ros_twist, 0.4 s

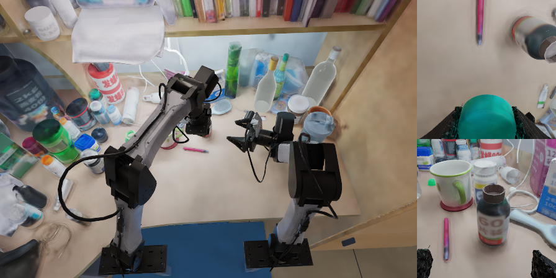R 402 -119 118, 44 87 -22, 89 -46 -3, 76. L 366 -7 192, 15 -15 -98, 97 -15 17, 39. Camera -88 -14 897, 51 -1 -86, -4 -100 -1

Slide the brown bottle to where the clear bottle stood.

right_twist: {linear: {x: -0.090, y: -0.056, z: 0.052}, angular: {x: -0.07, y: 0.08, z: -0.21}}
right_gripper: {position: 0.076}
left_twist: {linear: {x: 0.031, y: -0.063, z: -0.092}, angular: {x: -0.05, y: -0.11, z: -0.09}}
left_gripper: {position: 0.023}
